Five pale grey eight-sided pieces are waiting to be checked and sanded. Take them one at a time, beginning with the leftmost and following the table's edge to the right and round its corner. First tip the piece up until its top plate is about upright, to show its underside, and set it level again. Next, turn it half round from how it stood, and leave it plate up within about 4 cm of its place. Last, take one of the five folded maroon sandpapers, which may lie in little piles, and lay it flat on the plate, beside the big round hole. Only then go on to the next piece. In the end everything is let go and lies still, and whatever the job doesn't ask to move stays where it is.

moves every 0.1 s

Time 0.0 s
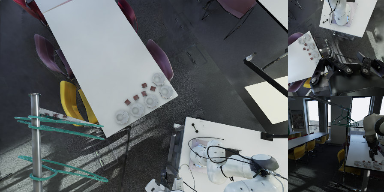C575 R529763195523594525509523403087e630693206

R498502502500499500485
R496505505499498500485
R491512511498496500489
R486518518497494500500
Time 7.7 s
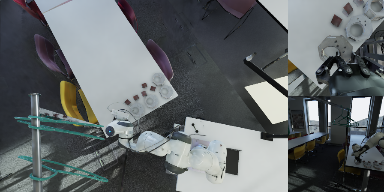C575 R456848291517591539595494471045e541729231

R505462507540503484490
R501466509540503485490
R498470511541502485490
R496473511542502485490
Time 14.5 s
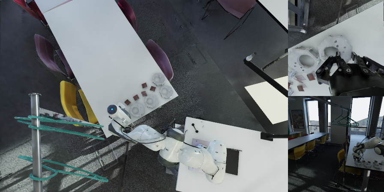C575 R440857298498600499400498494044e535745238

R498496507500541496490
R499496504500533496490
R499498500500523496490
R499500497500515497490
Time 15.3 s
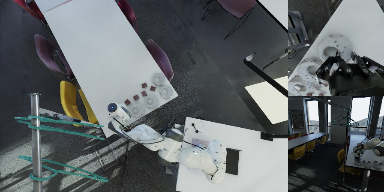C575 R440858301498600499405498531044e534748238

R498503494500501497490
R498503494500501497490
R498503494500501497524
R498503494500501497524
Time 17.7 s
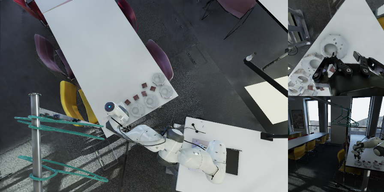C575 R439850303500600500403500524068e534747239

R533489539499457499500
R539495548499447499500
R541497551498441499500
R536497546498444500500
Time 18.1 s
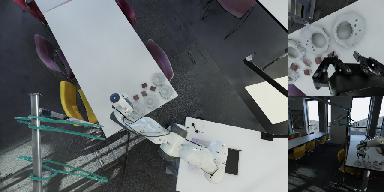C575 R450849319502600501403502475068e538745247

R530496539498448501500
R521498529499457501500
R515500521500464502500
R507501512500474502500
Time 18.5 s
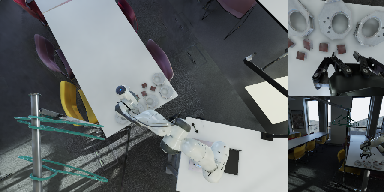C575 R459850330502600499421501439068e542744254

R502501507501482502500
R498500504501489502500
R497499502502493502500
R496499502502495502500
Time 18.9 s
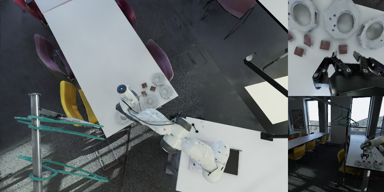C575 R460850330502600498427501432068e543744255

R496499502502496502500
R497499502502496502500
R497498502502497502500
R498499502501497501500
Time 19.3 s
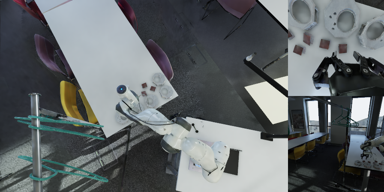C575 R459850331501600500429501430068e543744255

hold
hold
hold
R501498499
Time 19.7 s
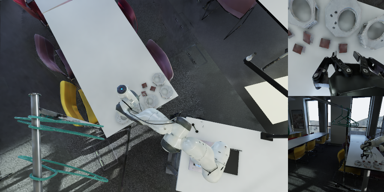C575 R459851331501600500430501429068e543744256

R501498498
R501499498
R501500498
R502500499
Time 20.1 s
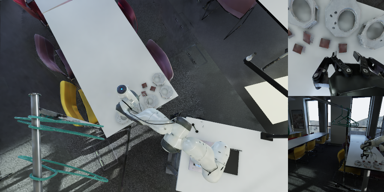C575 R458850331501600500430501429068e543744256

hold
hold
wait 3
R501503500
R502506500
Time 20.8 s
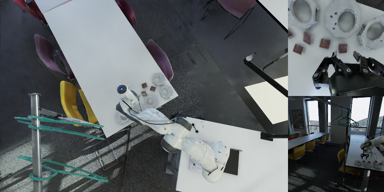C575 R459850331501600500430501429068e543744256

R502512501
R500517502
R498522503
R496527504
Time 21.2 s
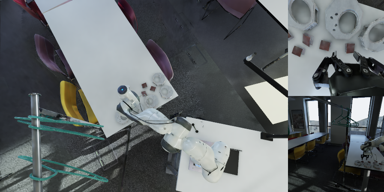C575 R460853330502600499429501429068e543744256

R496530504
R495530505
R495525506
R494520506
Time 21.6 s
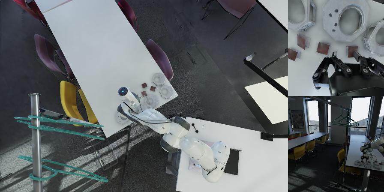C575 R461860330503600499430501429068e542747256

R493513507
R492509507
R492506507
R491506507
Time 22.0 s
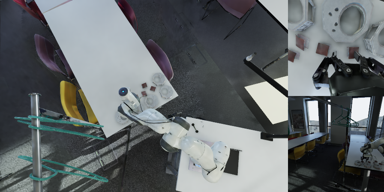C575 R461862330503600500430502429068e542748257

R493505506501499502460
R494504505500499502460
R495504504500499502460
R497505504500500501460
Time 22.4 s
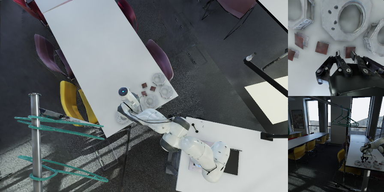C575 R460861330501600500430501429040e542748257

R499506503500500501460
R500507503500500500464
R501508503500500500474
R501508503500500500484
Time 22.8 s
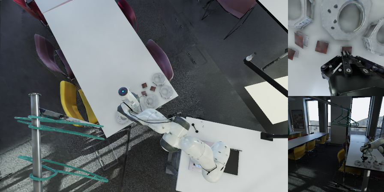C575 R459861330501600500430501428003e542748257

R501508503500500500494
R501507502
R500507502
R500507502
R500500502
R500493502
R500480502
R500466501
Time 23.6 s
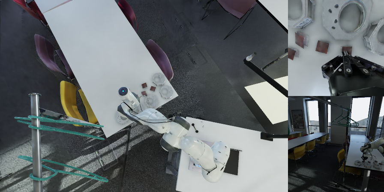C575 R460860331501600500430501429000e542748257

R500460501
R502457499
R505469497
R507482496
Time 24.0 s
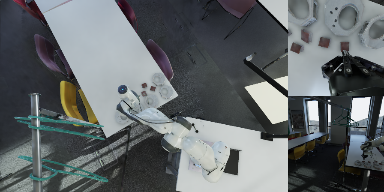C575 R458851332499600501430500429000e543745257

R508493495499500498540
R508498495499500497540
R507496496499500498540
R504494497499500498540
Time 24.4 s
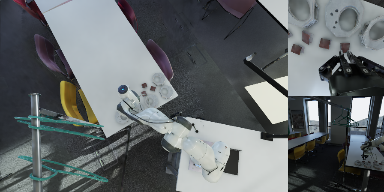C575 R459852332499600500430500429026e543744256

R503493497500500498540
R503492497500500499539
R503492497500500499529
R503492497500500499520
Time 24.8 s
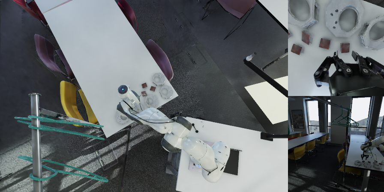C575 R459852332499600500430500429063e544744256

R503492497500500499511
R503493497
R503495497
R503497497
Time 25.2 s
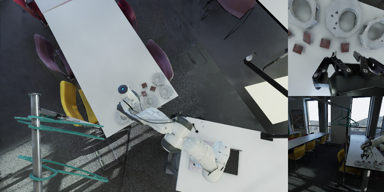C575 R459850331500600500430500429069e544743256

R502500498
hold
hold
hold
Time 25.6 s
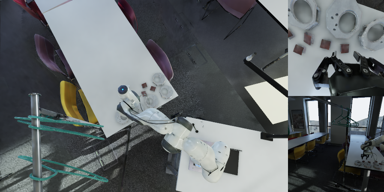C575 R460850331501600500430500428069e544742256

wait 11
R497501499
R495502496
R494508496500499500500
R494514496
R494522499
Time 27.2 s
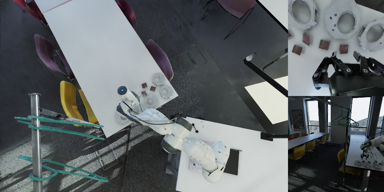C575 R460852329501600500431501428069e543743255

R494528502
R494530503
R493530504
R492525505
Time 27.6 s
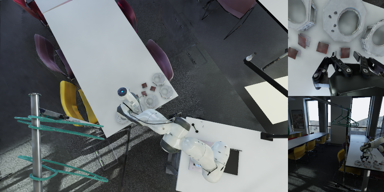C575 R460859329503600500431502428069e542747256

R491520505
R490513505500501503500
R490508504500501503500
R491505504500501503500
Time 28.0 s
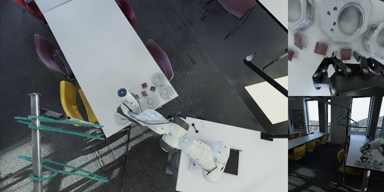C575 R460862329503600500431502428069e541749256

R492504504500501503500
R494503503500501503460
R496503501500501503460
R496503501500501503460
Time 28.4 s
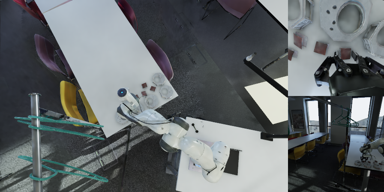C575 R459862329503600500431502428056e541749256

R497503501499501503460
R497503501499501502460
R498503501499501502463
R498504500499501502466
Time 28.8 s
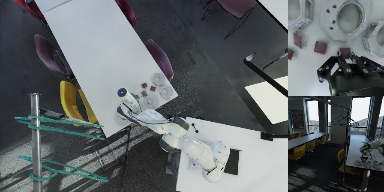C575 R459862329502600501431502428034e541749256

R498504500499501502466
R498504500499500502466
R498504500
R499504500
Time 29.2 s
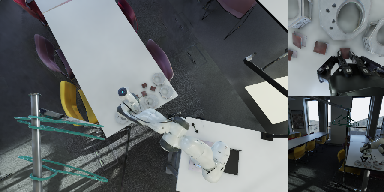C575 R459862329501600500430501428034e542749257

R499504499
R499504499
R499497499
R500491499
R500478499
R500464499
R500454497
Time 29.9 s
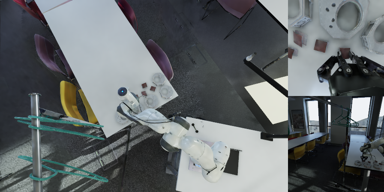C575 R457858330499600501430500428034e542748257

R502448494500500499490
R501456481499503498490
R499466470499505497490
R492479450499509496490
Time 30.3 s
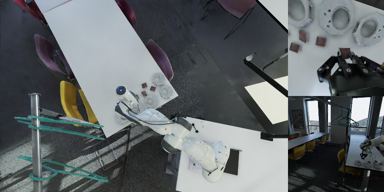C575 R453847328497600501428498431034e543742254

R486488434499512496490
R483492427499513496490
R482492428500513496490
R486491440501512497490
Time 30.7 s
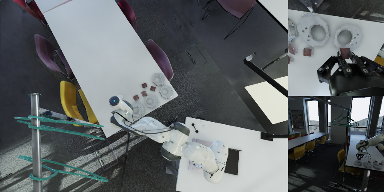C575 R444847306499600498420498440034e540739246

R489491451501512497490
R495492465502510498490
R499494475502508498490
R504497486502505498490
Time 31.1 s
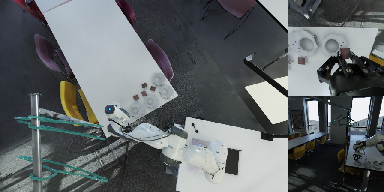C575 R439847294499600498415498448034e538739241

R506500493502503498490
R508502499502502498490
R508505501502501498490
R506507502
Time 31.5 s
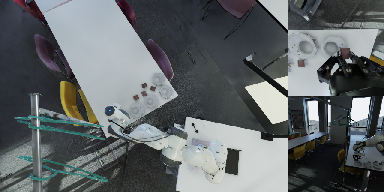C575 R440849292500600498414499449034e538739240

R505508502
R504507502
R503505502
R503501501
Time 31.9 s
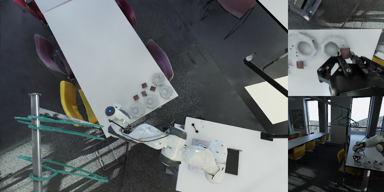C575 R440852293501600498414499449034e537740240

R503498501
R502497501
R502497501
R502497501
R503497501
R503497501
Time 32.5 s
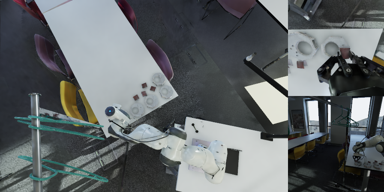C575 R440852293501600499414500449034e537740240

R503498500
R503498500
R502498499
R502498499
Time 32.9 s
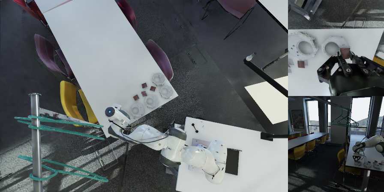C575 R440852293501600500414501449034e537740239

R501498499
R501498499
hold
hold
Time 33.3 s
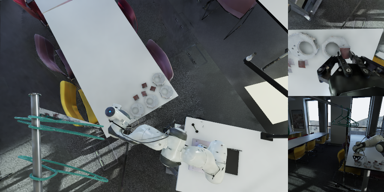C575 R441851293501600500414501450034e537739239

hold
hold
hold
R500500500500500501534
R500500500500500501534
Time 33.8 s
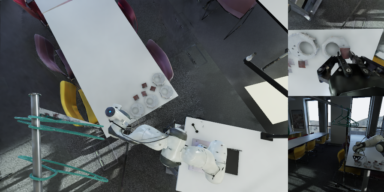C575 R441851293501600500414501450038e537739239

R500500500500500500534
R500499499500500500526
R499495499500500500516
R499490499500500500508
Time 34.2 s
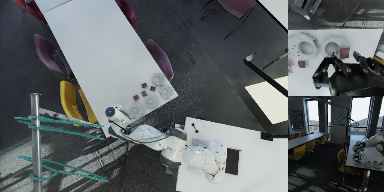C575 R441851293501600500414500450068e537739239

R502484501500498500500
R504479503500495499500
R512482508500484499500
R519486512499473498500
